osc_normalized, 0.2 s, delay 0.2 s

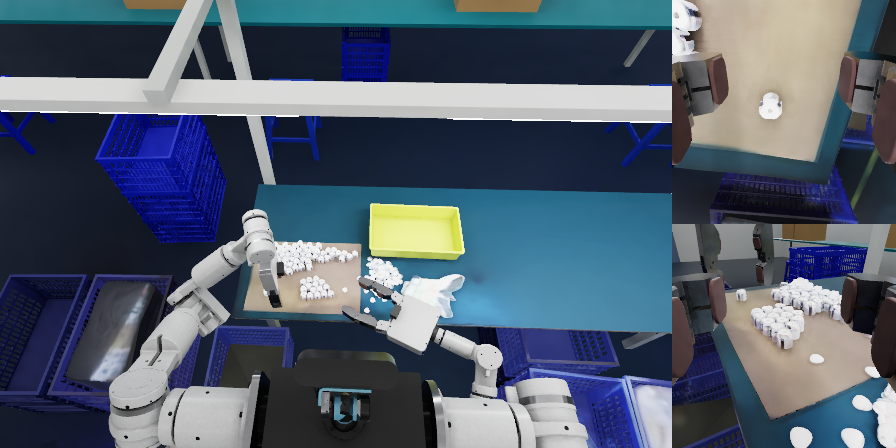R 426 -21 112, 46 88 -10, 89 -46 -3, 101. L 464 253 54, 0 1 -100, -99 -12 0, 100. Camera -89 2 1332, 55 3 -83, 4 -100 -1

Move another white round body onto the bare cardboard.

[0.000, 0.000, 0.000, 0.000, 0.000, 0.000, -1.00, -0.031, -0.181, 0.021, -0.001, -0.013, 0.372, -0.99]
